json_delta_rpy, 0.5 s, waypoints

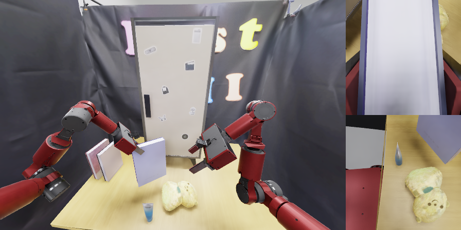R 428 -78 411, 6 67 -74, 100 -9 0, 92. L 535 161 367, 25 -51 -83, -88 -47 3, 34. Base. Camera 82 2 755, 91 0 -41, 0 -100 1

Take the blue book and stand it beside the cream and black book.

{"right": {"position": {"x": 0.1, "y": 0.0, "z": 0.0}, "rotation": {"roll": 0.0, "pitch": 0.1, "yaw": 0.0}}, "left": {"position": {"x": 62.5, "y": 99.0, "z": -29.5}, "rotation": {"roll": 0.4, "pitch": -2.3, "yaw": 23.1}, "grip": 0.00}, "base": {"forward": 0.0, "left": 0.0, "turn_left": 0.3}}
